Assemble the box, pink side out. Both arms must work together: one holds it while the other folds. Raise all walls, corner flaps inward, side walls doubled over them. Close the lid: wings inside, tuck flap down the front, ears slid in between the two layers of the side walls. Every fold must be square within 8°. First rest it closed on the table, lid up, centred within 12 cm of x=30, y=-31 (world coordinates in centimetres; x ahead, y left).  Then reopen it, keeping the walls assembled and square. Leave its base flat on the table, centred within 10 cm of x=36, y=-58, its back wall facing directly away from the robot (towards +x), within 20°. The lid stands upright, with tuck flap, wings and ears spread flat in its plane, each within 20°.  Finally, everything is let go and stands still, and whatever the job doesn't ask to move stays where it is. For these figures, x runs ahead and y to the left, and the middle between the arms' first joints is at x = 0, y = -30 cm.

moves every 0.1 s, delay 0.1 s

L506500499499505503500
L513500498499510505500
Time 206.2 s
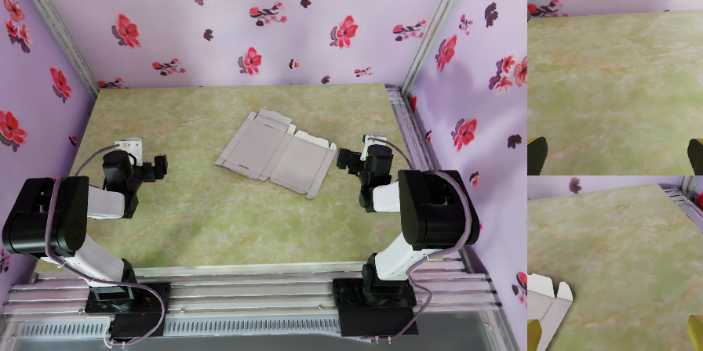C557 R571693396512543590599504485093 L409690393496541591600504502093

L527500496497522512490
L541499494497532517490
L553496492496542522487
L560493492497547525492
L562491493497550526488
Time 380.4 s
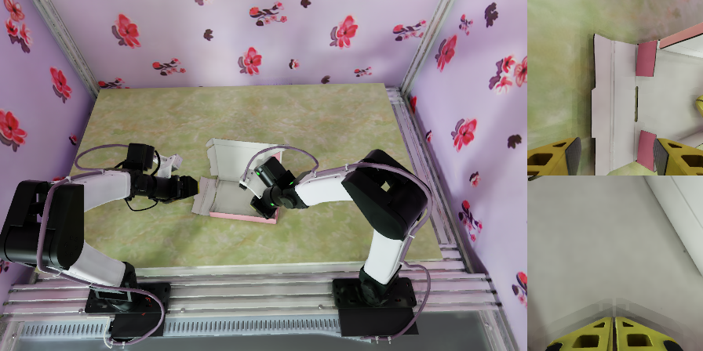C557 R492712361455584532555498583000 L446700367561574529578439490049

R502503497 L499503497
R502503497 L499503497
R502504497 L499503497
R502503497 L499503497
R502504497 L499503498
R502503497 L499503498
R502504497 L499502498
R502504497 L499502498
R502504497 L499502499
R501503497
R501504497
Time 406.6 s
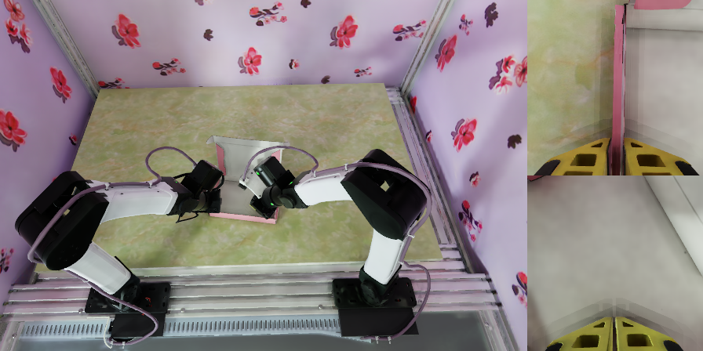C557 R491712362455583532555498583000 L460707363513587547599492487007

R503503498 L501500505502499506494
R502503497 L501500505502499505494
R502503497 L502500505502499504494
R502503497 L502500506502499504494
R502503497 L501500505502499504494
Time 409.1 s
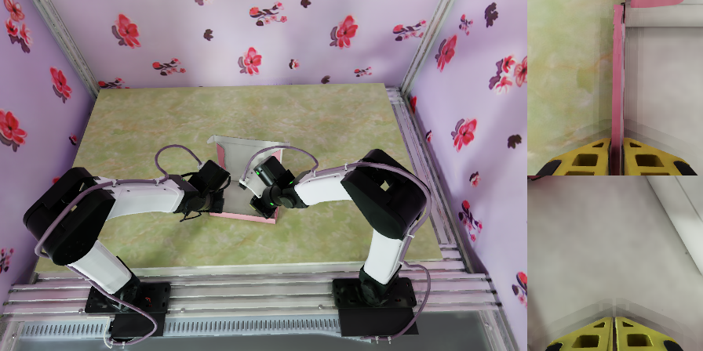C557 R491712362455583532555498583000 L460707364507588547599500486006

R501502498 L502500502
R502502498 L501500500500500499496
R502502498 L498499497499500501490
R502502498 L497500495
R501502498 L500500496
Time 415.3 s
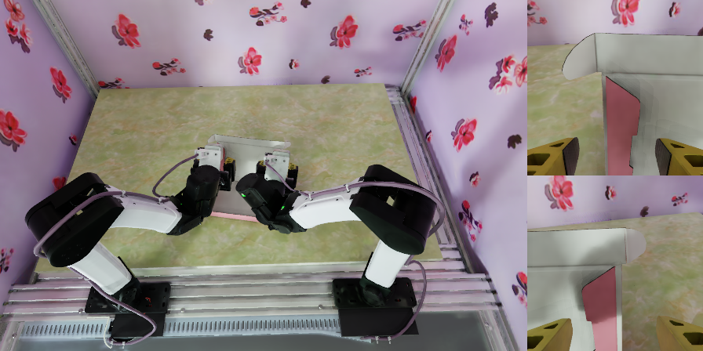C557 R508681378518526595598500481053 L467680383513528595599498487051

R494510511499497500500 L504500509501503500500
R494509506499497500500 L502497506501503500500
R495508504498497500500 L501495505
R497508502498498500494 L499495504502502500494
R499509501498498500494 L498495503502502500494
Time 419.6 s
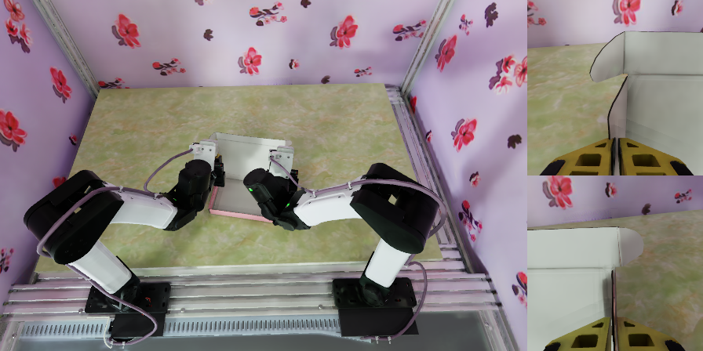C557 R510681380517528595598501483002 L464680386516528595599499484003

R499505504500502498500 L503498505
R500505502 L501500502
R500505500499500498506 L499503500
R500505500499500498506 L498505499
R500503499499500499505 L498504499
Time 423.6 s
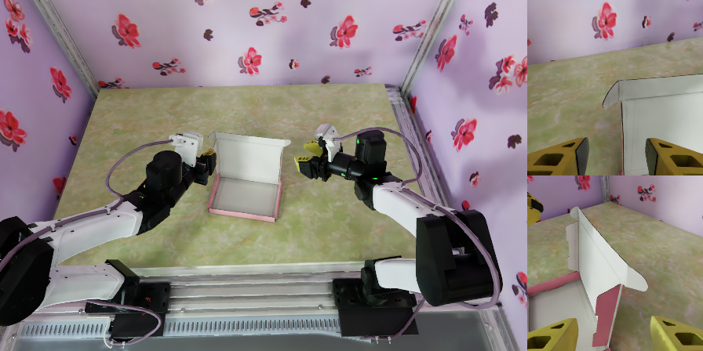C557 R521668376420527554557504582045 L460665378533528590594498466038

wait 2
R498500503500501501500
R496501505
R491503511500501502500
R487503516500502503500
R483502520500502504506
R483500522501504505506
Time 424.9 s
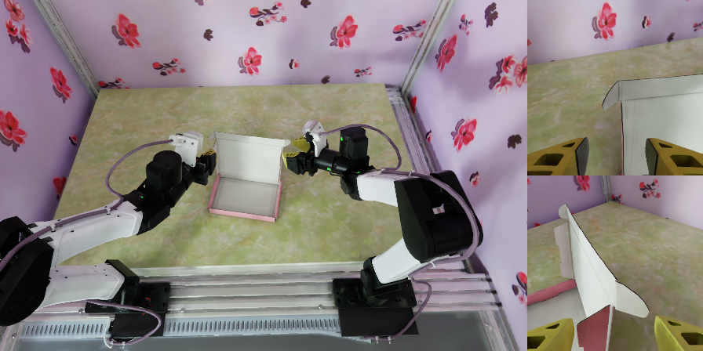C557 R514674384419525553556510582050 L460665378533528590594498466039

R500494505501505501492
R501496503501506501483
R501496502501507501487
R502496501501508501483 L500501501
R502496499501508501489 L500501502
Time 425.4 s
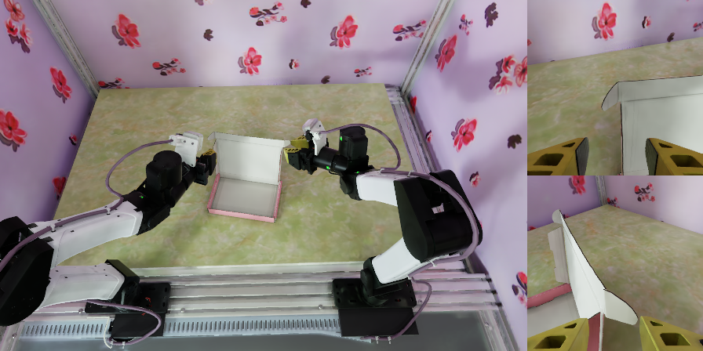C557 R514673385420525555559510581028 L460665378533528590594498466039

R503497498500512500491 L502502507
R502497497501516500500 L503503513
R502495497501520500500 L505505521
R503495500501524500500 L506507525
R507495502501527500500 L507506525
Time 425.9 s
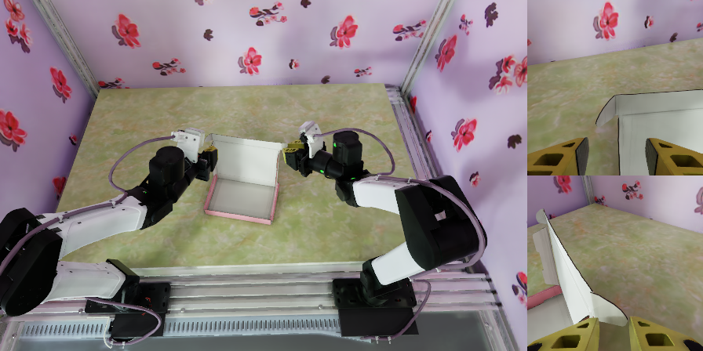C557 R512674384427527563567509574018 L460666383532529590595498467039

R510495503501528500500 L508505524501502499500
R513495504501530500500 L507503518502502499500
R514496504501530500500 L505502514
R515497503501531500500 L504502507502500500496
R517498502501531500500 L503501504501498500500
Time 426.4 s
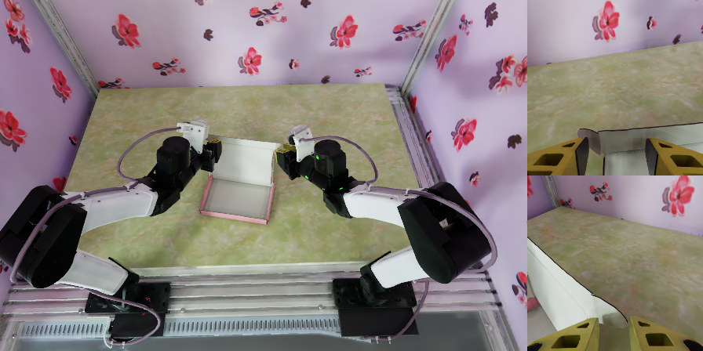C557 R509673384445528579583505556018 L462667390532528590594497467038

R518497502500531500500 L503502503501495501491
R519497502500532500500 L503503502501492501493
R518497503500532500500 L502505501500490502489
R515496503501531500500 L502506500500488501492
R512497503501530500500 L501505501500488501490
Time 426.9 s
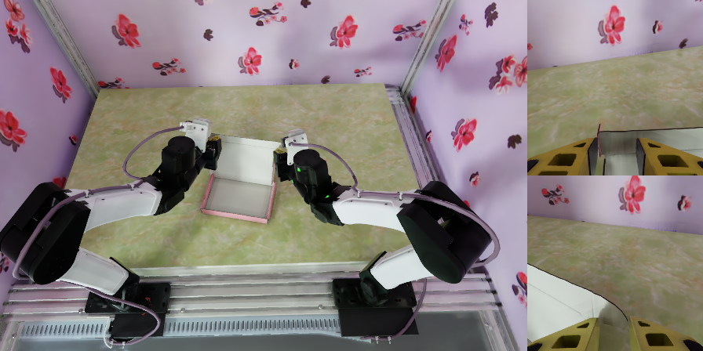C557 R510673384472529591596502529018 L463666391527527593596498473025

R511498501501529500500 L502507500499488501493
R510498499500528501500 L502507500499491501494
R509498498500527501500 L503508498498493501500
R511500497500527500500 L500510499497495502500
R516504497500528497500 L495512500497494502500
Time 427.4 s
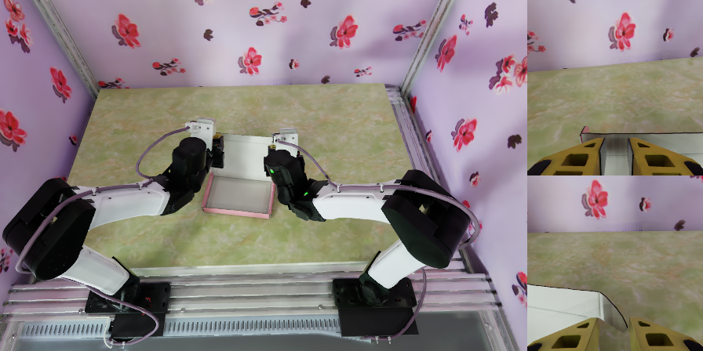C557 R508671385497528596600502503018 L465664391519524595598497481015

R518507495500524496500 L494515500496495503500
R518506494500520496500 L495516499496496503500
R518505493500515496500 L496514499497497503500
R515503493500511496500 L498509498498498502500
R513503493501508496500 L498505499
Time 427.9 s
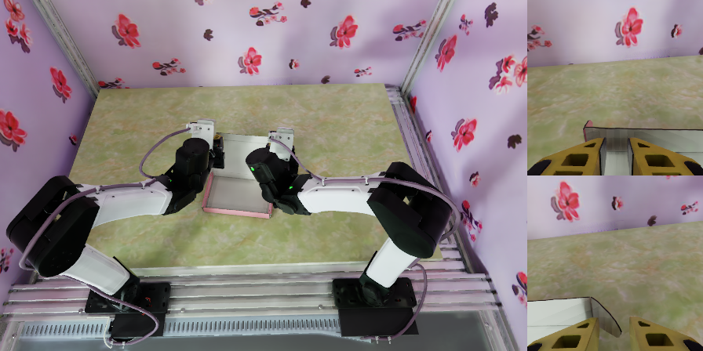C557 R510671386515529595599502484018 L464667391514526595599498486015

R511503494501507496500 L499503499
R510502494501507497500 L499503499
R509502495501506497500 L499502499
R507502497500504497500 L500502499
R505501499500503498500 L500502499
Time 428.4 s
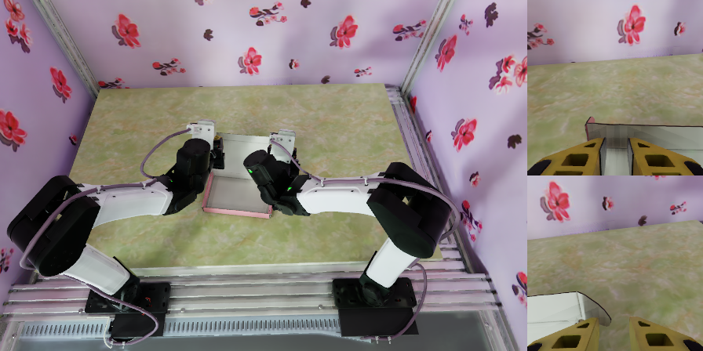C557 R512672385519528594598500480018 L464667391513527595599499486015

R503501499
L500502499
hold
L500502499
hold
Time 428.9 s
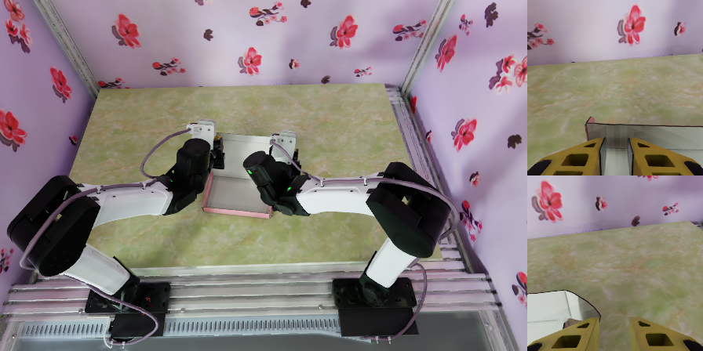C557 R513672384522528593597498477018 L464667391513527595599499486015

hold
R498498497 L499501495
R497497493 L499499491
R496494484 L497496482
R496490476 L495489475
R496489476 L492486474
R498488478502502502500 L490487477502497498500
R497494487503503503504 L487501485502494499506
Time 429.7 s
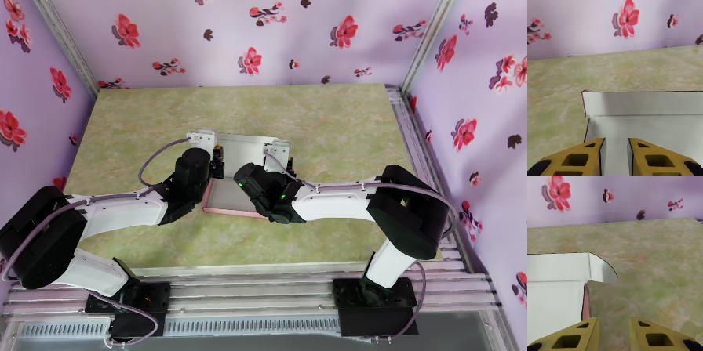C557 R508674376520529594598495481018 L464667382515528595599499484015

R495502493503503503500 L485514489501492501506
R491510498502503502510 L484520492501491501511
R487519500501502500507 L485519496503491499508
R488518501501502500506 L489511499504492497506
R492512501 L492503501505494496500
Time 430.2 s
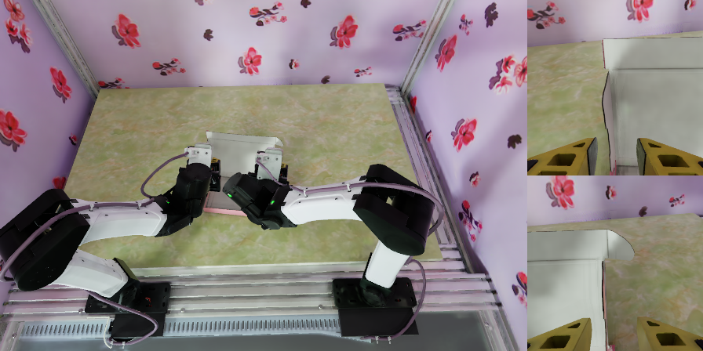C557 R504678374521529593598496479028 L460677378507532595600504491027

R496501502502502502500 L496493502505496495500
R498496502503502503500 L498490503505497495500
R499495501503501503500 L499491502504498496500
R500497501 L499492502504498497500
R500497501 L499493502503498497500
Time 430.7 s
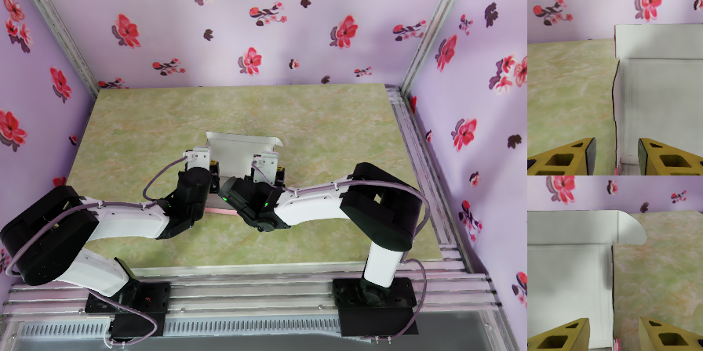C557 R503680374522529593598496479030 L459678378505530595600503494029

R501497500 L499494501503498498500
R501498500 L499495501502499498500
L500497501
hold
R502501499
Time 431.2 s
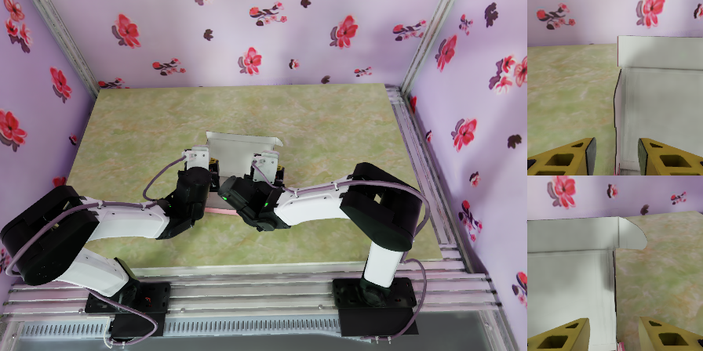C557 R502679375522527594598498478030 L458676379504527596600501496029

R502502499
R502502499
R502501499
hold
hold
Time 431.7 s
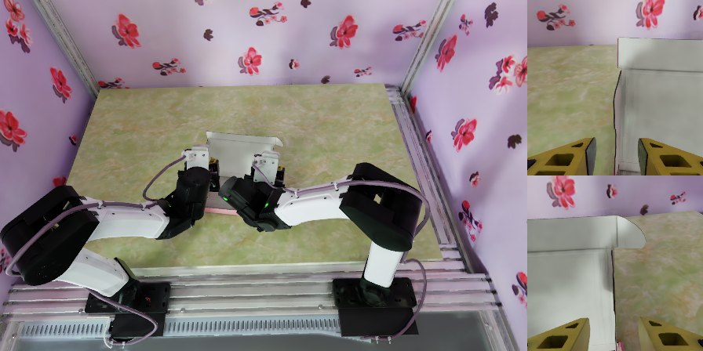C557 R503680375522527594597498478030 L459676379504527596600500496029

hold
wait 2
R501500503 L500502502
R501501506 L500503505500499501500
R503503513 L501504511
R503506519 L501504517501498500500
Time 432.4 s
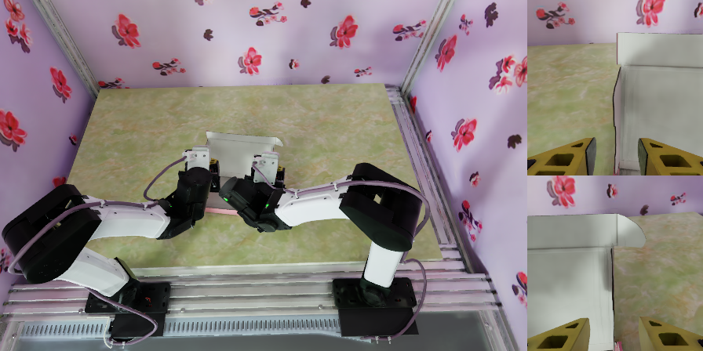C557 R503680375522527594598497478030 L459678379504528596600501496029

R504508523499501501495 L501500523502497499496
R501511524498500501495 L505495527503498498500
R497512518498498501495 L508489525504499497500
R493510513498497502500 L509487521504500497500
R492507509498496502490 L509487515504501497500
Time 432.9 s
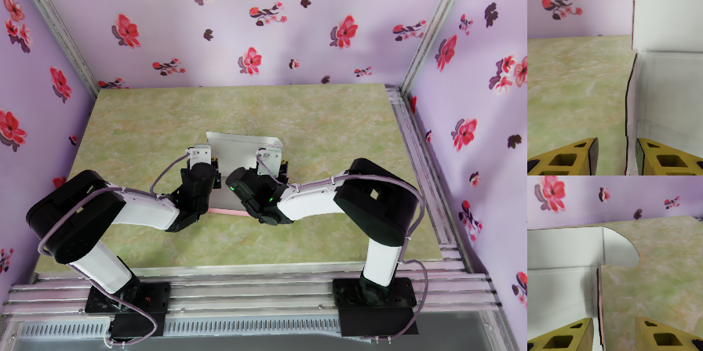C557 R506680381525525593597496475024 L457683385498530595600503502026

R493508506498497502491 L509488511503502498500
R494509506497497501488 L508488509503502498500
R495509505497497501492 L508488509503502498500
R495509505497497501500 L508488509503502498500
R496507504498498501500 L508488508503502498500
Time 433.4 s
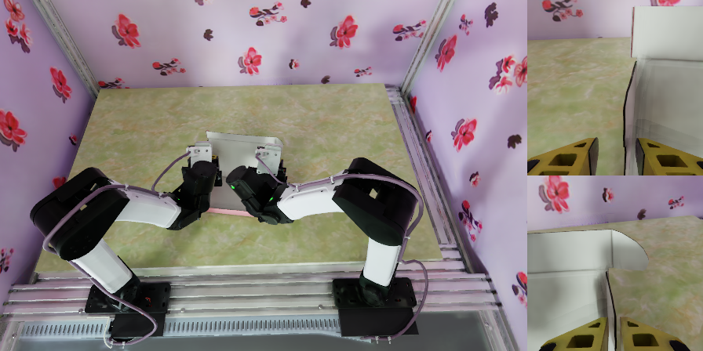C557 R505681382524526594597497476005 L457682386497529596600502502026

R497504503 L507490507502502499500
R497501502 L505495504
R498499501500500501495 L502499501500502500493
R499498501500500501495 L501501500500501501493
hold
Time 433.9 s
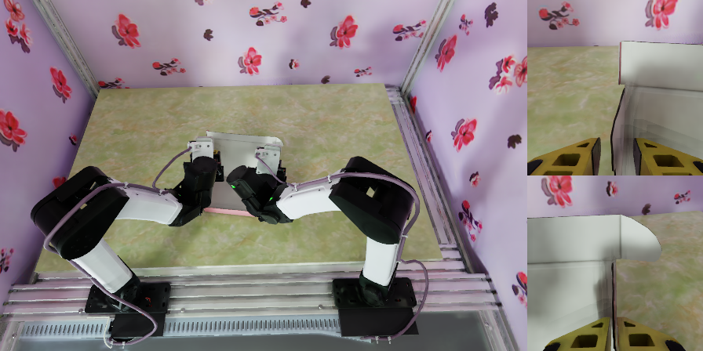C557 R504683383522527594598498478001 L459679388499527596600501501020

hold
hold
hold
L500501499499500500490
L500501499499500500490
L500501499499500500494
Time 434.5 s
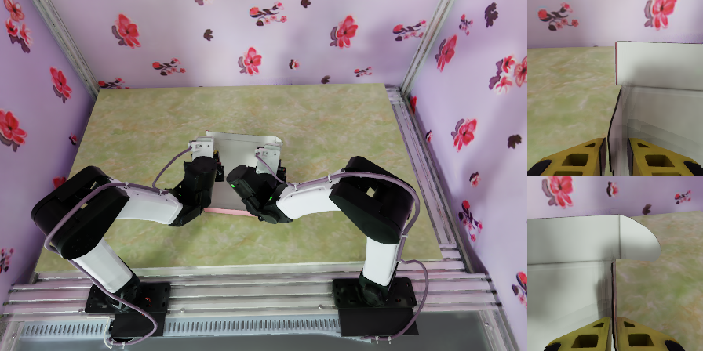C557 R504682383522527594598498478001 L459679388499527596600501500012

hold
hold
hold
hold
hold
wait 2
